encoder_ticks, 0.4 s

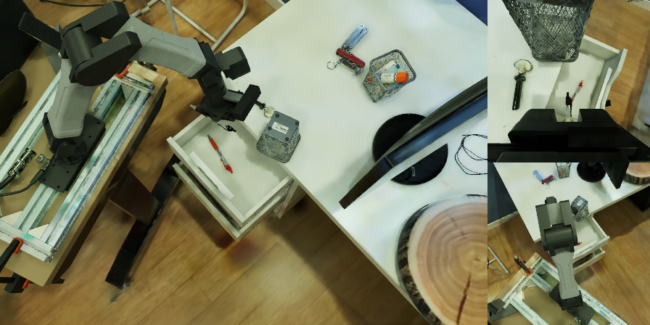R joints 50 123 70 -30 20 50, 254 258 20, 33 -13 -93, -4 -99 13, 9. Camera 508 -100 1031, -12 26 -96, 90 43 0
2612,3448,2847,1704,2275,2612,9

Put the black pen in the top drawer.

2559,3516,2701,1947,2414,2928,0
